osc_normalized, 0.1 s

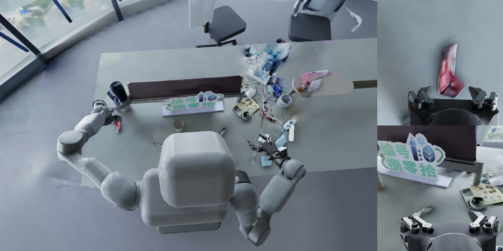R 300 -447 216, 75 33 -58, 39 -92 -1, 89. L 554 507 36, 18 3 -98, -20 98 -1, 78. Camera -27 -22 1292, 38 -2 -93, -7 -100 -1

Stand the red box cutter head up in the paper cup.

[0.000, 0.000, 0.000, 0.000, 0.000, 0.000, -1.00, -0.004, 0.005, -0.009, 0.000, 0.000, 0.000, -0.74]
